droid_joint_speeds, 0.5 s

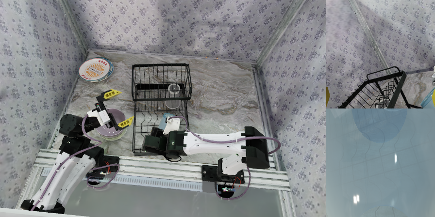R joints 86 86 65 -55 41 91, 128 -11 149, 67 14 -73, -7 -97 -25, 76. L joints -19 14 24 10 43 15, 140 142 349, 46 -85 24, -72 -52 -46, 92. Camera -195 -22 947, 49 3 -87, 9 -100 1

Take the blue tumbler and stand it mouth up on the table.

[-0.28, -0.24, 0.14, -0.10, -0.64, 0.09, 0.32, -0.67, 0.06, -0.01, -0.02, -0.33, 0.49, 0.00]
